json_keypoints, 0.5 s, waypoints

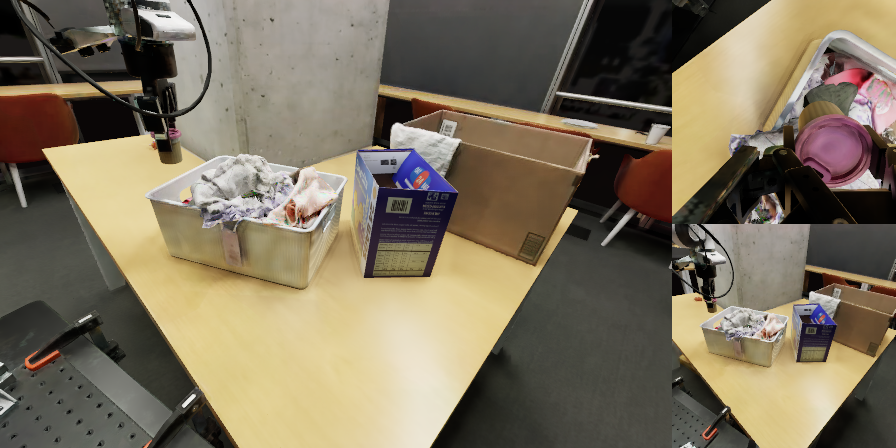R 574 185 287, 2 4 -100, 70 71 4, 51. Camera 255 -382 475, 74 43 -52, 54 -84 7
{"arm": {"points": [572.4, 179.8, 406.8, 549.5, 159.9, 285.4, 599.5, 210.2, 288.5]}}

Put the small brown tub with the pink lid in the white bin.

{"arm": {"points": [644.5, 248.9, 376.9, 630.9, 240.1, 257.0, 656.9, 257.0, 256.8]}}
